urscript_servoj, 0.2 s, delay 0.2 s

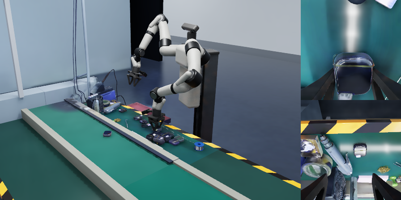R joints -5 138 -19 -148 -80 -19 1, 305 -312 182, 29 10 -95, -35 94 -1, 56. L joints -43 50 -78 -114 56 65 12, 282 146 18, 1 0 -100, -84 -54 0, 44. Camera 900 1768 842, -31 -89 -34, -94 33 0
servoj([-0.0951, 2.4158, -0.3300, -2.5912, -1.4042, -0.3348, 0.0236]) # right
rq_move(97) # right
servoj([-0.7449, 0.8710, -1.3536, -1.9825, 0.9808, 1.1337, 0.2142]) # left
rq_move(130) # left

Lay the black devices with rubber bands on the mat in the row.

rq_move(94) # right
servoj([-0.8089, 0.9192, -1.3452, -2.0720, 1.0855, 1.1790, 0.2601]) # left
rq_move(255) # left
